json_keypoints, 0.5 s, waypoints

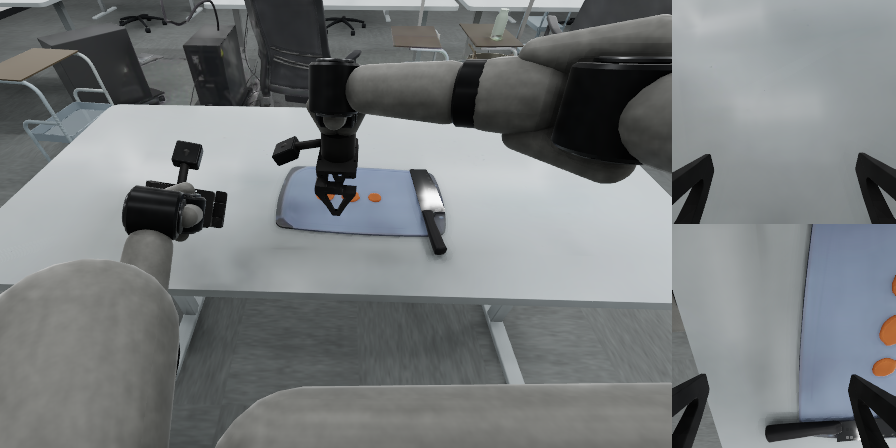R 540 50 141, 0 0 -100, 100 -9 0, 89. L 558 335 102, 76 16 -63, 1 -97 -23, 90. Base. Camera 64 60 548, 70 -1 -72, -1 -100 0
{"right": {"points": [539.3, 50.1, 261.0, 485.3, 54.5, 140.8, 594.2, 45.1, 141.2]}, "left": {"points": [466.7, 316.3, 177.9, 558.6, 281.6, 89.9, 557.5, 388.3, 114.8]}, "base": [0.0, 0.0, 0.000]}

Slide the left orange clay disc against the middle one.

{"right": {"points": [539.4, 49.9, 261.0, 485.0, 54.6, 140.8, 594.5, 45.0, 141.2]}, "left": {"points": [466.6, 316.1, 177.8, 558.6, 281.6, 89.7, 557.4, 388.1, 114.7]}, "base": [23.5, 6.5, 0.000]}
